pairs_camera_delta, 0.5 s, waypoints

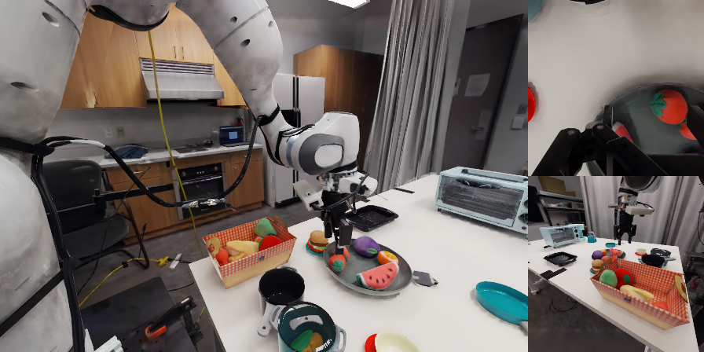R 190 186 589, 5 95 30, -10 -30 95, 68. Camera 486, -3 -96 -28

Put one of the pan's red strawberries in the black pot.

position x=+39 y=-2 z=+63 rotation rx=-1.4 ry=+2.5 rz=+2.1 grip=-1
